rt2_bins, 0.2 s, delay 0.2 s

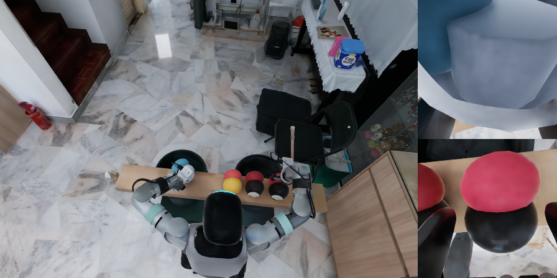R 299 -295 919, 22 -2 -98, -6 -100 1, 75. L 287 205 840, 42 14 -89, -51 -78 -37, 57. Camera -145 27 1869, 57 3 -82, 7 -100 1

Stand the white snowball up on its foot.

0 128 128 128 128 128 128 0 127 120 126 114 111 139 120
